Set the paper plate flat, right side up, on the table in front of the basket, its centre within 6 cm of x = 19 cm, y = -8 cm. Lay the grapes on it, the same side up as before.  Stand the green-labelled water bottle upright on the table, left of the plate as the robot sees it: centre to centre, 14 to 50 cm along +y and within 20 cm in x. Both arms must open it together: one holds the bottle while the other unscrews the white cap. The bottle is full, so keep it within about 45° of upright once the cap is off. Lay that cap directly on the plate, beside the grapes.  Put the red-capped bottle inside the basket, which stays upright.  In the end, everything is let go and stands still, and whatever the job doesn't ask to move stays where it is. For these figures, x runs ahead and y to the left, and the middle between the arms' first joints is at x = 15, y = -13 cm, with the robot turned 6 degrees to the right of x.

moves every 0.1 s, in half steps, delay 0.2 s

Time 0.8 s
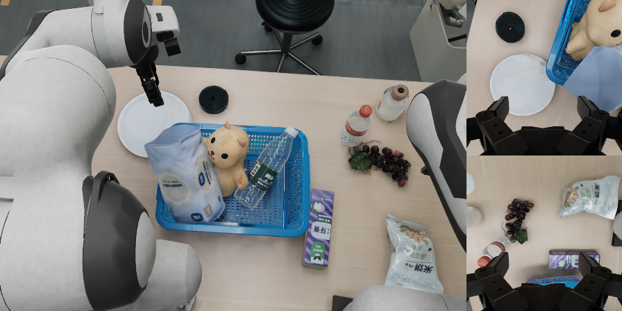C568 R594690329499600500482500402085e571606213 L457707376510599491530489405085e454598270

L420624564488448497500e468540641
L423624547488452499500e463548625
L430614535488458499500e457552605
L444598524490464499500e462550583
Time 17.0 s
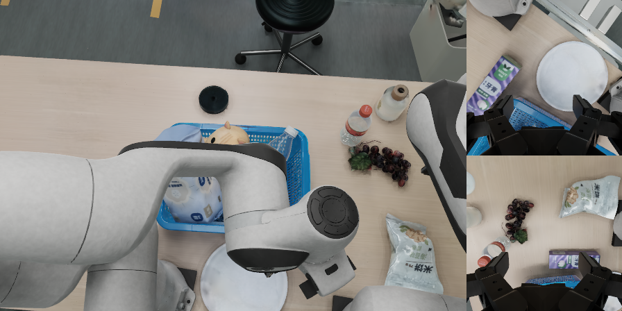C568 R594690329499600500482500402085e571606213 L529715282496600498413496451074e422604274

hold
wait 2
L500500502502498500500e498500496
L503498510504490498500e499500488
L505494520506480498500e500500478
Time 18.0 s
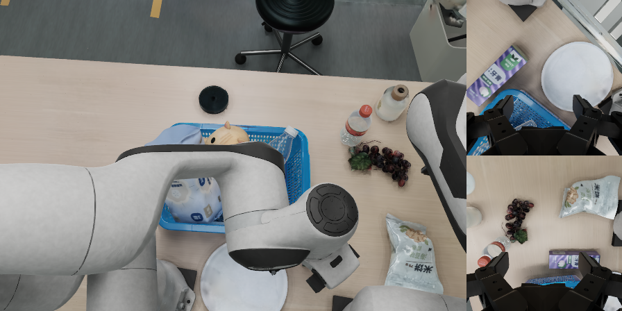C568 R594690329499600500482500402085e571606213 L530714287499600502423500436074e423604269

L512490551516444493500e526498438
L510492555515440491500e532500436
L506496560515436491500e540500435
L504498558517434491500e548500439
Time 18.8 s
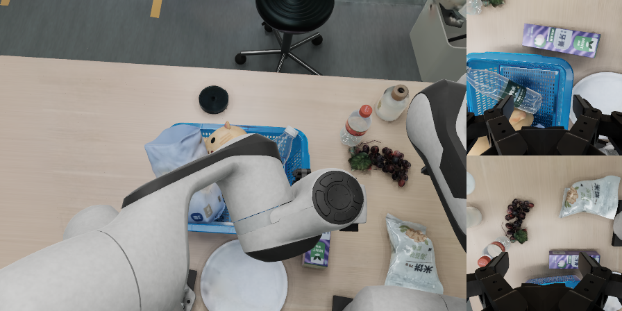C568 R594690329499600500482500402085e571606213 L532712309498597524504524403074e436604245

L494516551513440491500e566506467
L491516547513442491500e564506473
L491518545511446491500e563506482
L493520539511452491500e557506486
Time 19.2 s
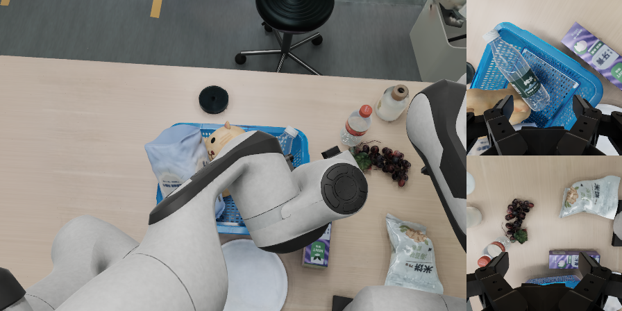C568 R594690329499600500482500402085e571606213 L530715320492595531549531419074e449604238

L492520533510458493500e551506490
L492518527510464493500e544506495
L493514521508472495500e534504498
L495510514506480496500e524504498
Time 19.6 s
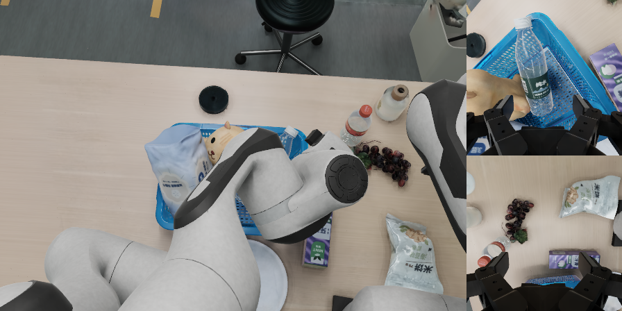C568 R594690329499600500482500402085e571606213 L528719327486593534576532443074e460606235

L497506510502488498500e516502501
L500502506e508500501
hold
hold
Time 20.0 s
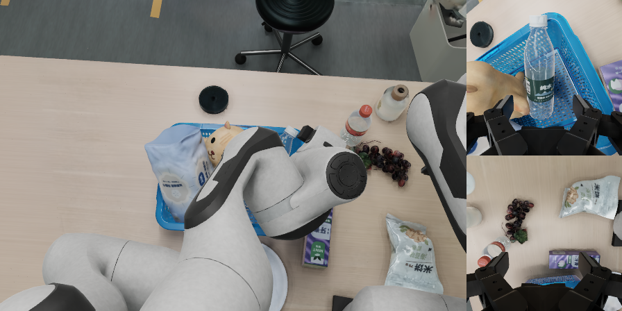C568 R594690329499600500482500402085e571606213 L527721330483592535583532454074e465606235

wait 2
L498512506
L493526513502498502500
L487550521504498504500
L486562527506498506500
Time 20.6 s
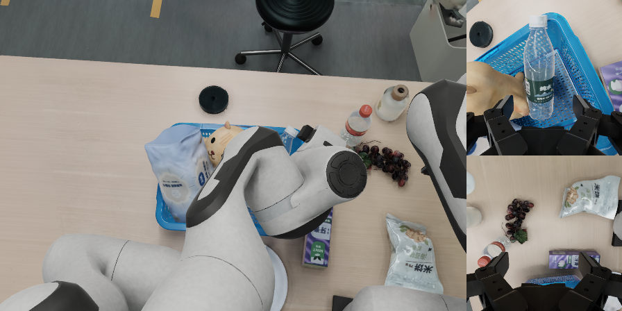C568 R594690329499600500482500402085e571606213 L527722331483592535583532455074e467606236

L484566529504498506500
L484564529504498506500
L493538519
L499528512
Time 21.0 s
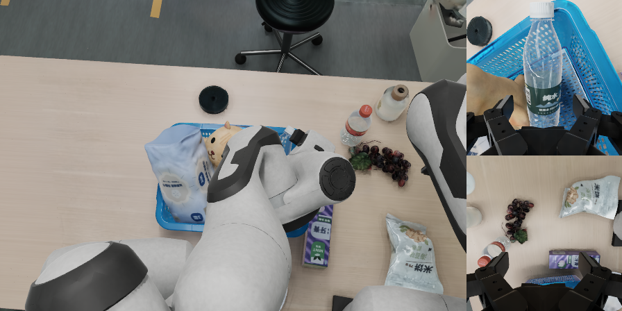C568 R594690329499600500482500402085e571606213 L523734336479591537582537457074e477605244

L497526510
L491536515
L491534515
L497520508
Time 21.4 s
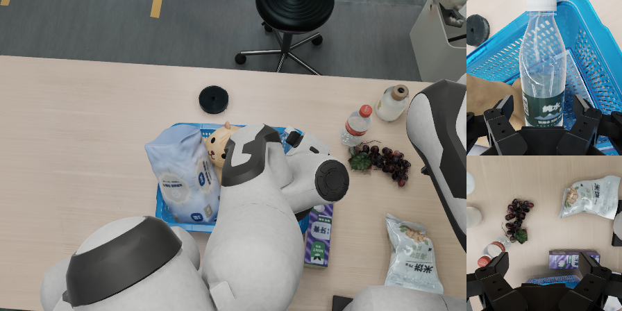C568 R594690329499600500482500402085e571606213 L522741338478590538582538458074e484605250

L500516504
L498514506
L496512506
L496508506
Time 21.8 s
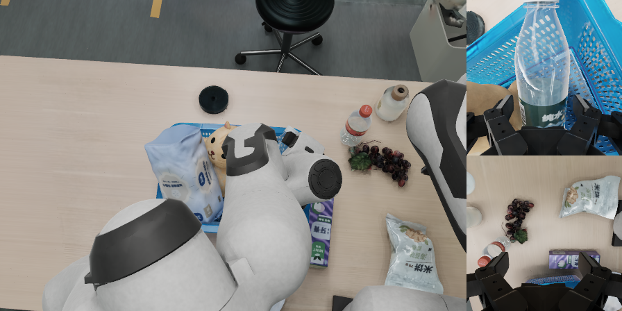C568 R594690329499600500482500402085e571606213 L521746340478590538582538457074e488606254

L498510504
L498510506
L497510508
L498512504
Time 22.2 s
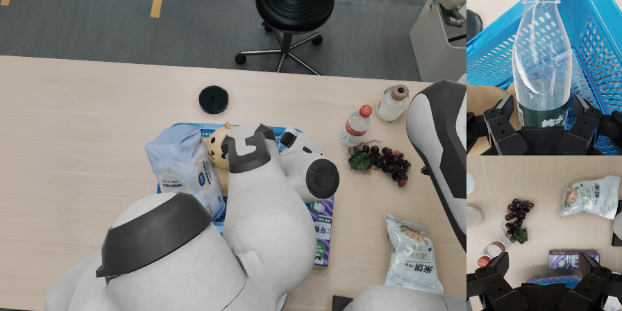C568 R594690329499600500482500402085e571606213 L520748341478590538582538457074e491607256

L498510504
L498504504
hold
hold
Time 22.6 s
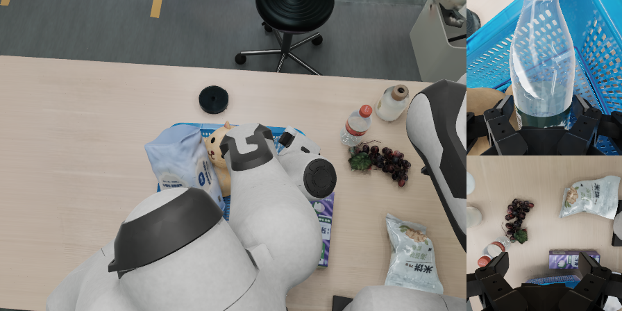C568 R594690329499600500482500402085e571606213 L520750342478590538582538457074e493608257

hold
L500500500502500500460
L500500500502500500460
L500500500500500500460
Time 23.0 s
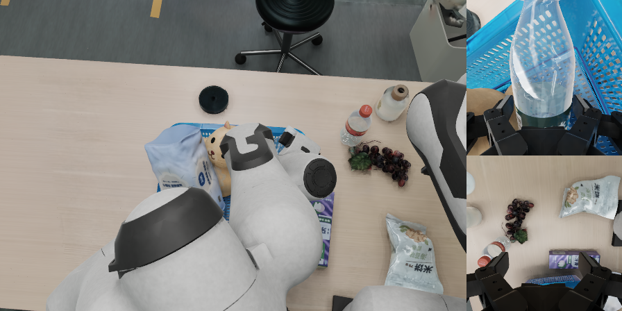C568 R594690329499600500482500402085e571606213 L520750342478590538582538458072e493608257

L498500500500500500460
L498500500500500500460
L498500500500500500460
L501484492500500500460
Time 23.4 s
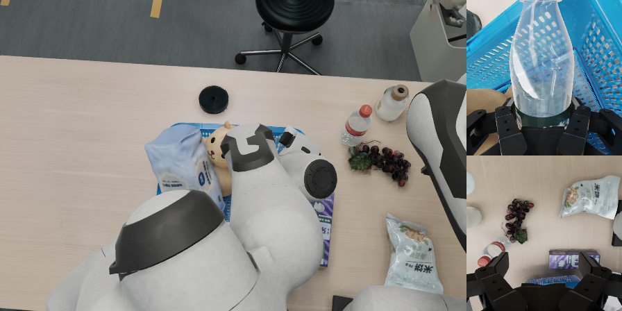C568 R594690329499600500482500402085e571606213 L520749342478590538582538458056e493608256

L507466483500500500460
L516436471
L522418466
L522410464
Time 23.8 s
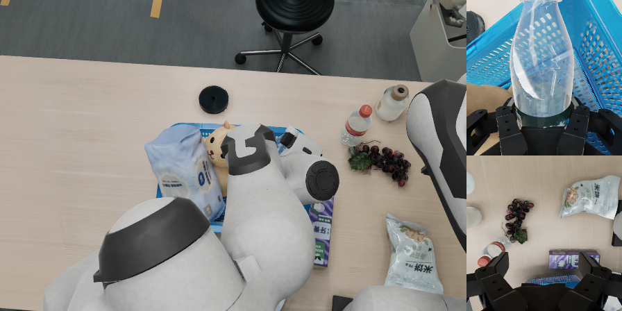C568 R594690329499600500482500402085e571606213 L521745340478590539582538458055e488606253

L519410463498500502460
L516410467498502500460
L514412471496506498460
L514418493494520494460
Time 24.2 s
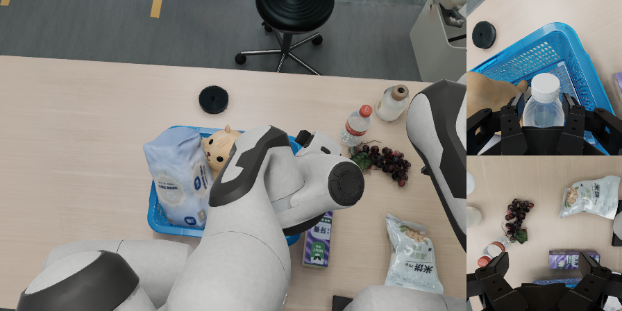C568 R594690329499600500482500402085e571606213 L525730334478590539582538458048e474605241

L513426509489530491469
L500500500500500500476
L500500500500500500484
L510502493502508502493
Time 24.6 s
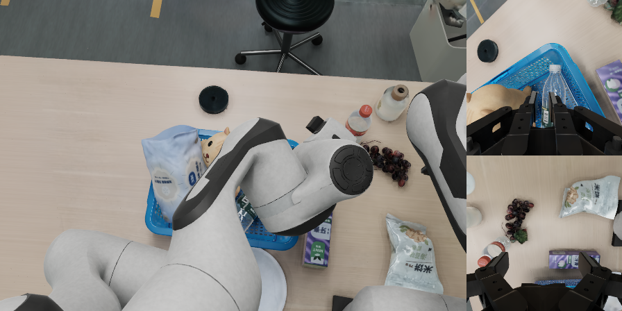C568 R594690329499600500482500402085e571606213 L528712332486592538578533447011e460607233

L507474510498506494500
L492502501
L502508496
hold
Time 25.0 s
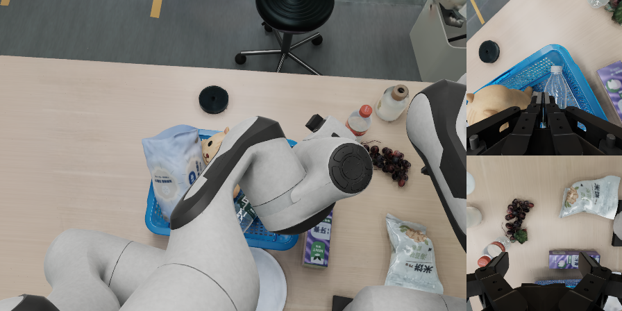C568 R594690329499600500482500402085e571606213 L529712332486591538577534446001e460607233

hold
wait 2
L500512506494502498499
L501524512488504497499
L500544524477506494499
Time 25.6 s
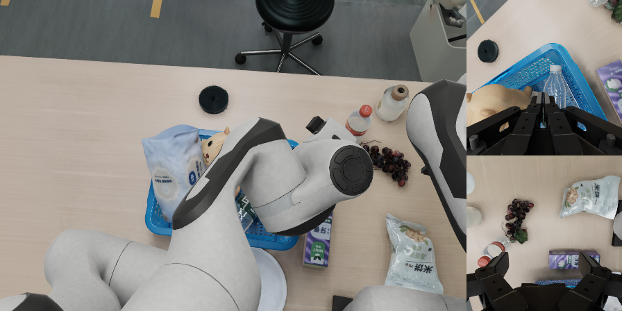C568 R594690329499600500482500402085e571606213 L529713332486591538576534445001e460606234

L500554530471508492499
L500558532469510490499
L500556532469510492499
L502554528471510492499
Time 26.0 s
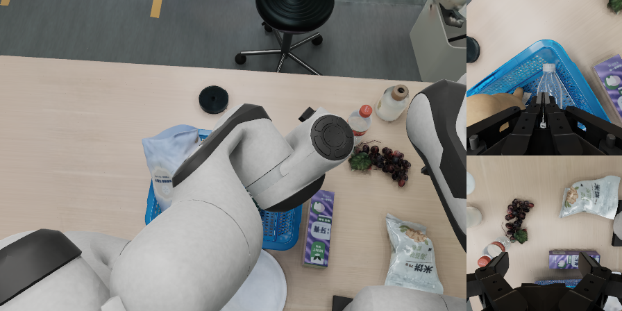C568 R594690329499600500482500402085e571606213 L528722337492597523575521437001e464601249

L504554530471508492499
L506556526479506493499
L503558520486504497499
L511550511494502498499
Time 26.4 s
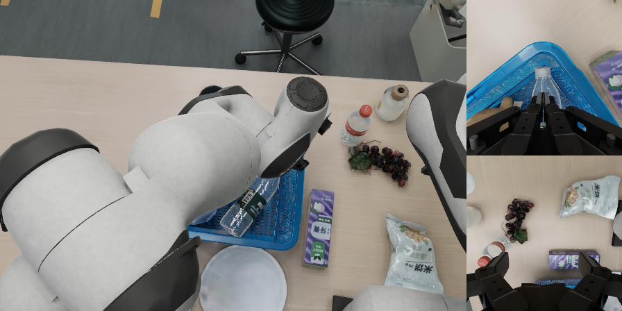C568 R594690329499600500482500402085e571606213 L528734343498600503571504430001e468598273

L513544511
L515522515
L515508515
L513496519
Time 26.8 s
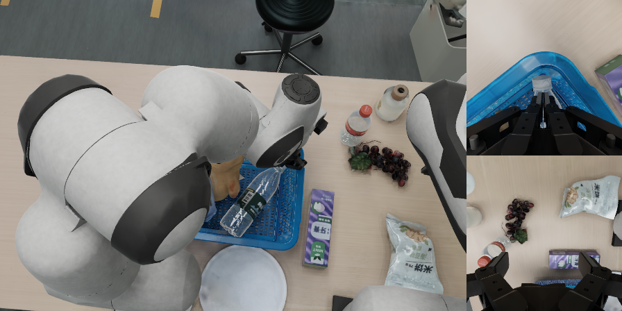C568 R594690329499600500482500402085e571606213 L530744345499600498570499429001e470600289

L509498517
L507502516
L507502518
L507500516
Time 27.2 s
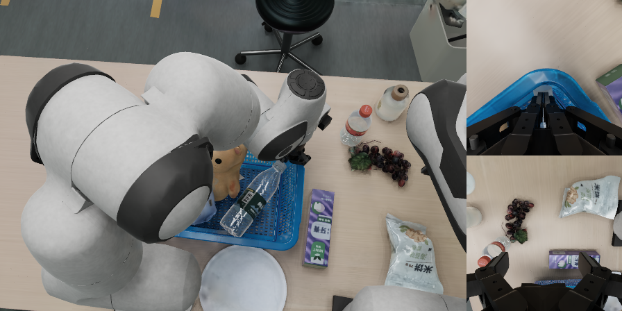C568 R594690329499600500482500402085e571606213 L532744349500600499570499429001e470602294

L507500518
L505500512
L505500512
L505500514
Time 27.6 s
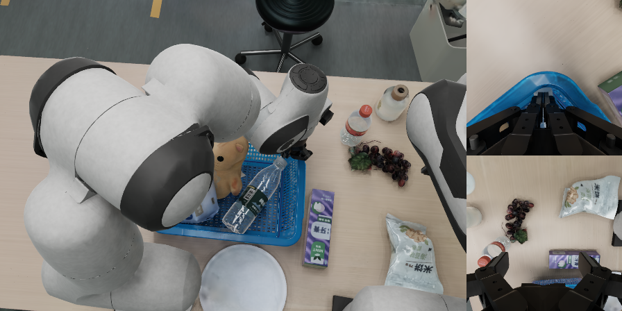C568 R594690329499600500482500402085e571606213 L533745351499600499570500429001e470602296

L507500514
L505502508
hold
hold
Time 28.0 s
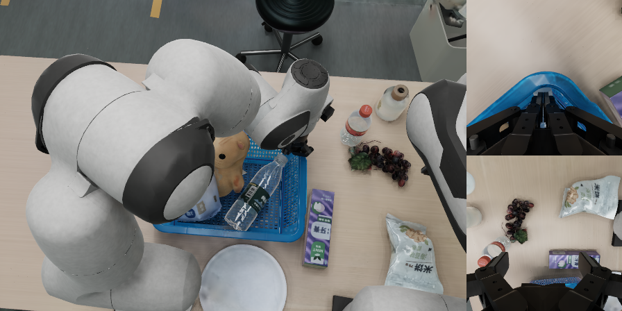C568 R594690329499600500482500402085e571606213 L534744353499600499570500429001e470603298

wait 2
L496494498
L492488495
L481462483
L472440474
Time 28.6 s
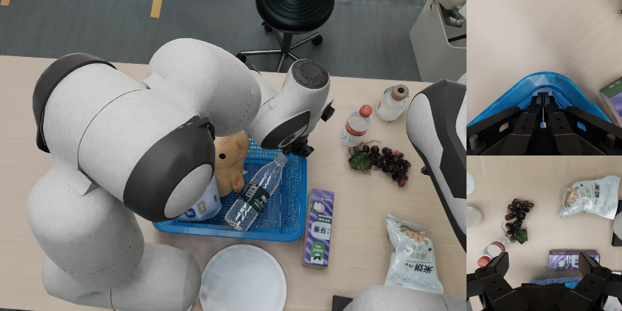C568 R594690329499600500482500402085e571606213 L534745354499600499570500429001e471603298

L470432468494496506514
L472440466487492511514
L482470469481490513531
L484488475479490515523
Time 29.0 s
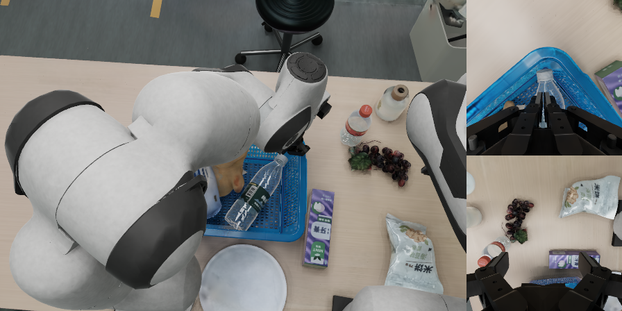C568 R594690329499600500482500402085e571606213 L530734350498600498571501430004e469599283

L491502485487494511516
L493500490489494509528
L491498487491492509520
L489498483487492511519
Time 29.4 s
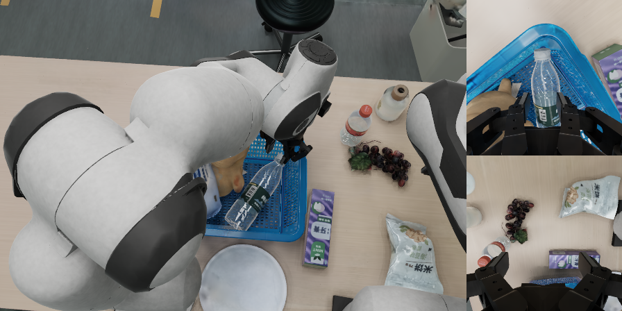C568 R594690329499600500482500402085e571606213 L526730345488598485576499435035e469599282

L497498492492496507511
L495500492492496507522
L493500488492494507519
L491498485489492509516
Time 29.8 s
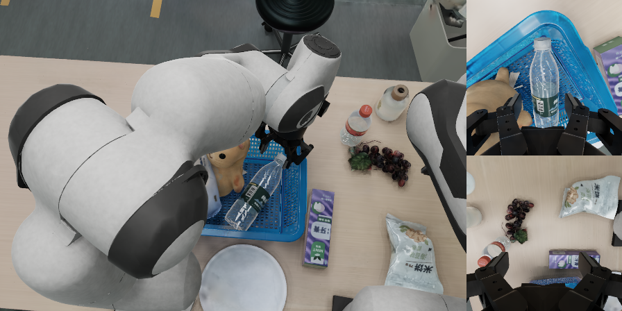C568 R594690329499600500482500402085e571606213 L525730342483596478579499439056e469599285

L493498488491494509508
L498498494494498504500
hold
hold
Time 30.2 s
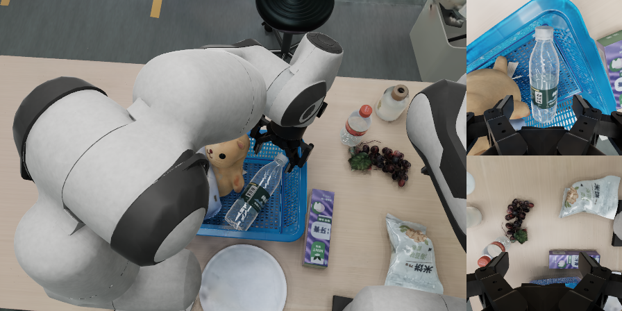C568 R594690329499600500482500402085e571606213 L523730340479593471581500442074e469600288

hold
L498514494498502500500
L493528490498504498500
L489554487498508498500
L485566487498512496500
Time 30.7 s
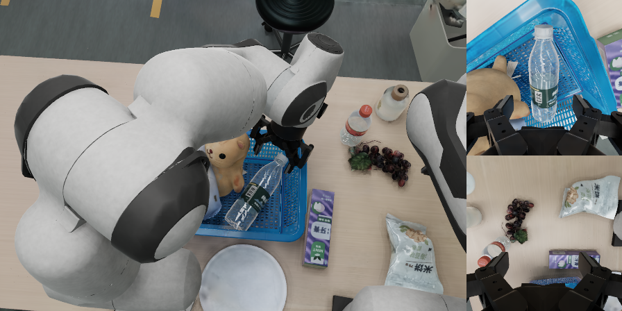C568 R594690329499600500482500402085e571606213 L523731339479593470581500441074e469600289

L485568485498512496500
L483566485498510496500
L487538493
L494526496
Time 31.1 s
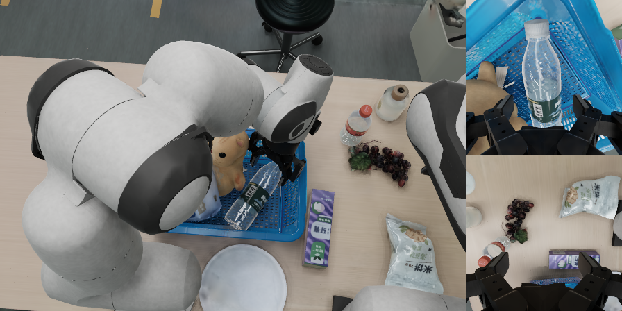C568 R594690329499600500482500402085e571606213 L521744336479593470576496435074e470602296

L492524497
L491534491
L491536489
L492520495
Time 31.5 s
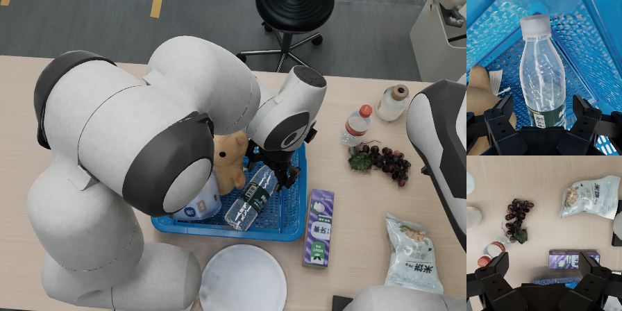C568 R594690329499600500482500402085e571606213 L519749335479593471575496434074e470604300

L494514496
L494516496
L496514496
L496514496
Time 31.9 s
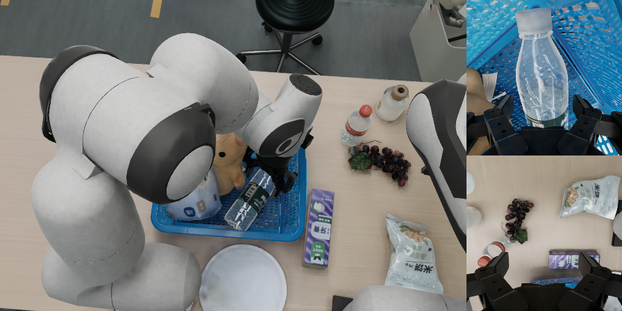C568 R594690329499600500482500402085e571606213 L518754333479593471575496434074e471605304

L494512496
L496514496
L496516496
L494514496
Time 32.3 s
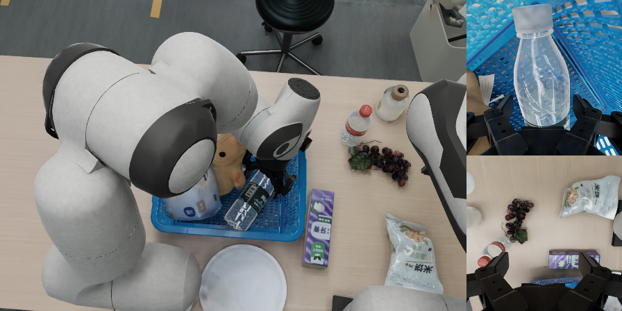C568 R594690329499600500482500402085e571606213 L518756332479593471575496434074e471606305

L496512496
L496508496
L498504500
hold
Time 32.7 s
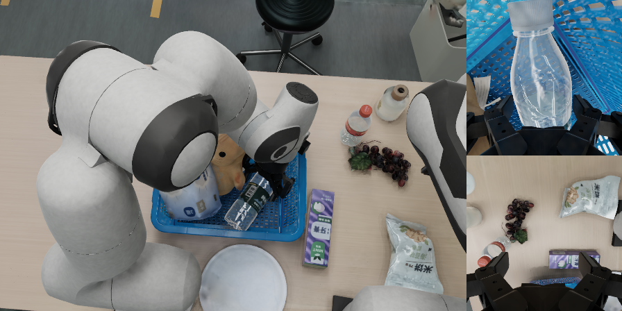C568 R594690329499600500482500402085e571606213 L517759332479593470575496434074e471607307

hold
hold
L502502500502492504490
L504504500504484506490
L502502498504486504460
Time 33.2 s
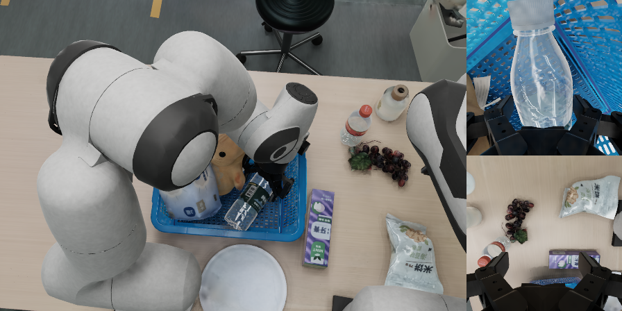C568 R594690329499600500482500402085e571606213 L517759332479593471576496435072e471607307

L500502498502490502460
L498500500502494502460
L498500498500498500460
L498500498500500500460
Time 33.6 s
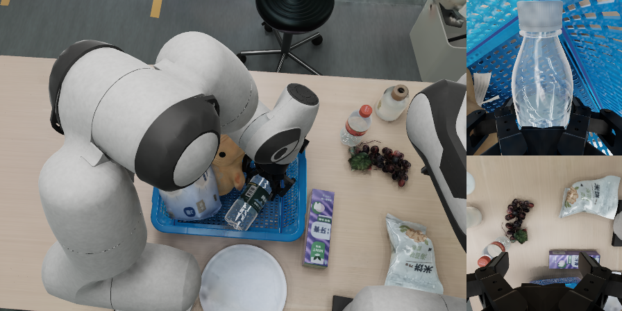C568 R594690329499600500482500402085e571606213 L517759332479593471581500441057e472607307

L498500498500500500460
hold
hold
L502492500
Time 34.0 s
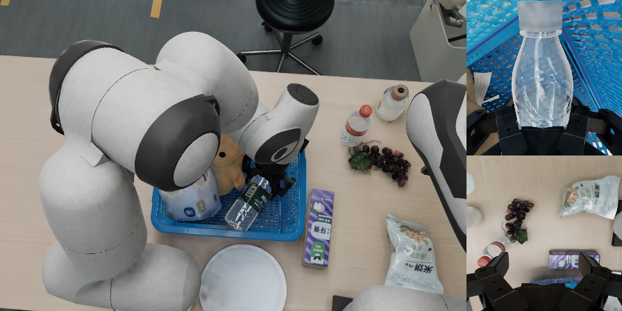C568 R594690329499600500482500402085e571606213 L517759332479593471581500442055e472607306

L506482504
L515452509
L523426516
L529406520
L529406518
L529408516
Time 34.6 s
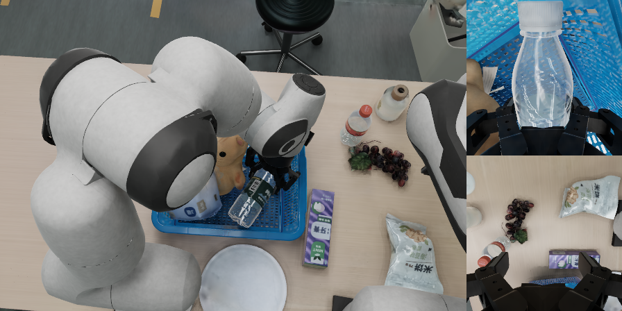C568 R594690329499600500482500402085e571606213 L520750334479594472582501442055e471604300

L527406518
L527404520502506496490
L526402522503512492490
L522410523507520483490
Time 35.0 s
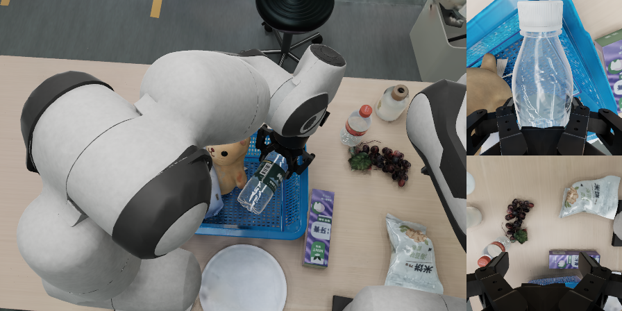C568 R594690329499600500482500402085e571606213 L526732337480594472581500441055e470600288

L517418521511526479490
L514432521512528477490
L511442519512528477490
L513448519510528477490
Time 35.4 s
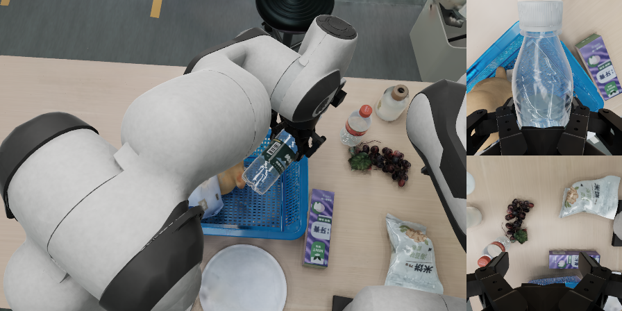C568 R594690329499600500482500402085e571606213 L530715342488597481570495429055e468598274

L511448519510528477490
L509444519510528477490
L511444519512528477490
L511446519512528477490
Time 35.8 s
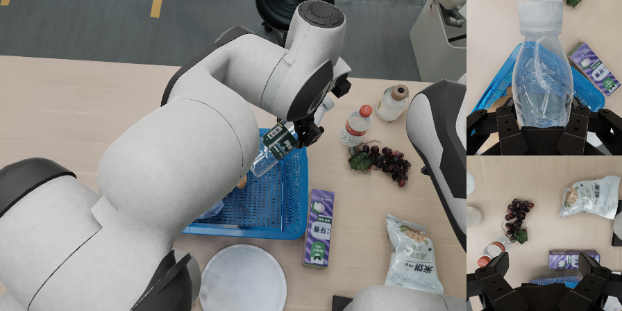C568 R594690329499600500482500402085e571606213 L532705347501600491553492416055e465598263

L513448517512528477490
L509448517510526475490
L507450518510526473490
L505454518508526471490
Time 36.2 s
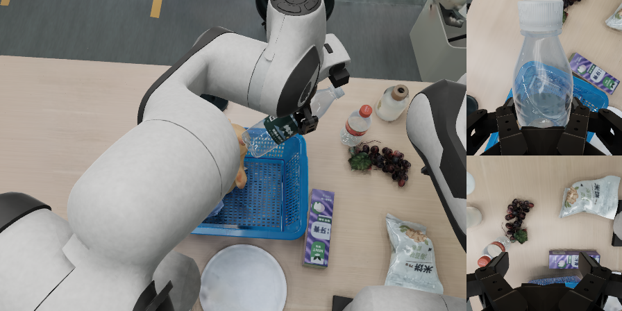C568 R594690329499600500482500402085e571606213 L534695351516599498533492406055e461598256

L507456518508524471490
L505458518506524470490
L503460518506522468490
L499466516504522468490
